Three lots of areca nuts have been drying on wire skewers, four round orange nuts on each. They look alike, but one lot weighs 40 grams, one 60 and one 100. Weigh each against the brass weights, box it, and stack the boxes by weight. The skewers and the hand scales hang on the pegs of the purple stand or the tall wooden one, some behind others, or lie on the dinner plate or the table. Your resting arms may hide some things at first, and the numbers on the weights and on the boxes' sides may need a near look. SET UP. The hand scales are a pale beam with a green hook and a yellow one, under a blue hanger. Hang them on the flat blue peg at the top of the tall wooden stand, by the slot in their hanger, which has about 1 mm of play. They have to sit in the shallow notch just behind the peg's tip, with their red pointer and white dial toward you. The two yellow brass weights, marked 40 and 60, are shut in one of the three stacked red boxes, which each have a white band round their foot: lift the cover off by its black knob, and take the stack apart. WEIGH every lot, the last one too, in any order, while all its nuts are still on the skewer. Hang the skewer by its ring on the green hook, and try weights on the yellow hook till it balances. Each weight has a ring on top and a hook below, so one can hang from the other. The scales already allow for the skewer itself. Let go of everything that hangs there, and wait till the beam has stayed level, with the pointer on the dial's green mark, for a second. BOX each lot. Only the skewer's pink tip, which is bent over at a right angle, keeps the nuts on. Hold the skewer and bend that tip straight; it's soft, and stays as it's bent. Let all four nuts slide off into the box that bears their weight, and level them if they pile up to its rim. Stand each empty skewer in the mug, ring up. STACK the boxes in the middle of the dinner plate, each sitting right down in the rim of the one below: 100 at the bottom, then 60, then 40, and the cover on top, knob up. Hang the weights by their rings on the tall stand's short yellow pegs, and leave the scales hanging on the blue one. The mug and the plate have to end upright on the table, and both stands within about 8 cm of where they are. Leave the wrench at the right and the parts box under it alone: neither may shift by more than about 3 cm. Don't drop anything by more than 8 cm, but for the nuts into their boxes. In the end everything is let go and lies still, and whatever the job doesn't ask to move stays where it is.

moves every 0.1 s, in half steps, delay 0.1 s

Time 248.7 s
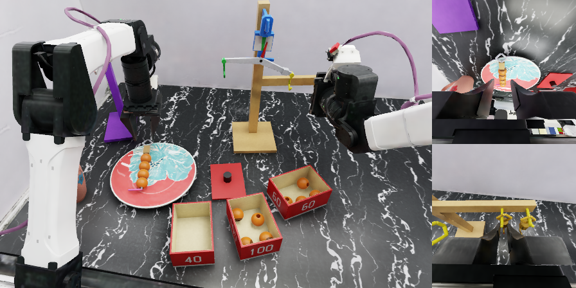C543 R563601409501513599600496500017 L453619388495600503600505509041

R504502499
R504500499
R504496500
R504490500500498500490
R501488492
R496488483
R497486477
R497486471
R496486465
R496486463
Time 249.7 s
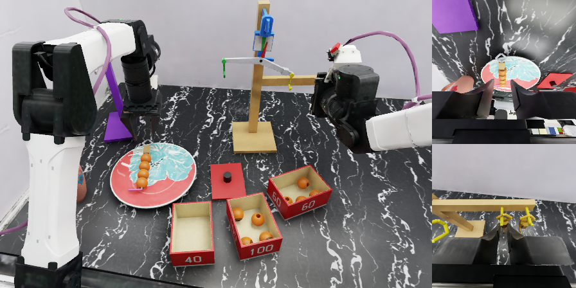C543 R564601407501514599600496500017 L453619388495600503600505509041

R494484449
R496482437
R497482445
R501488462
R498488484
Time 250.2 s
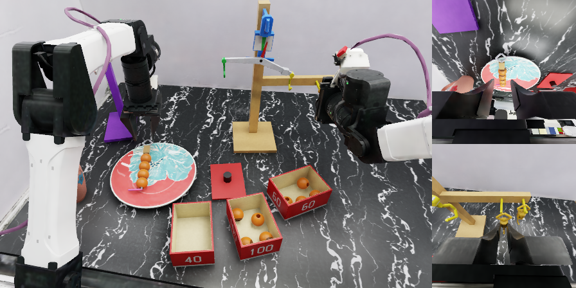C543 R564599400501514599600496500016 L453619388495600503600505509041

R496492487
R496492487
R495492489
R495488493
R494488497
